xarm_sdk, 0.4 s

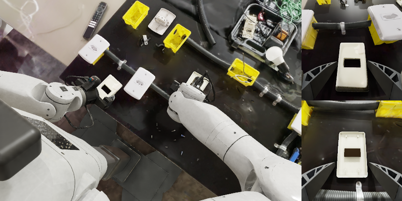R 409 -147 12, 44 2 -90, 4 -100 0, 89. L 228 142 11, 54 -6 -84, -12 -99 0, 89. Camera 134 -152 826, 20 14 -97, 58 -81 0
right.set_servo_cartesian([408.8, -146.7, 12.3, -179.7, -25.9, 2.2])
right.set_gripper_position(844)
left.set_servo_cartesian([227.5, 142.0, 11.1, -180.0, -33.0, -6.9])
left.set_gripper_position(842)

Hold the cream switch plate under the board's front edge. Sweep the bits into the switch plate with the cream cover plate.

right.set_gripper_position(526)
left.set_servo_cartesian([228.8, 141.9, 17.9, -180.0, -32.8, -7.1])
left.set_gripper_position(528)
